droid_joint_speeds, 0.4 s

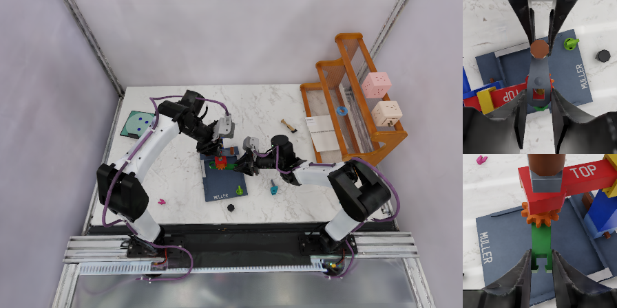R joints 33 95 39 34 -46 -16, 268 14 108, 14 96 -24, 99 -14 0, 20. L joints -25 96 91 -67 43 65, 279 72 206, -9 -72 -69, -99 12 0, 23. Camera -167 28 953, 50 0 -87, -1 -100 -1

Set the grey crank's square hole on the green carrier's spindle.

[0.00, 0.00, 0.00, 0.00, 0.00, 0.00, 1.00, 0.01, -0.01, -0.10, 0.08, 0.01, 0.00, 1.00]
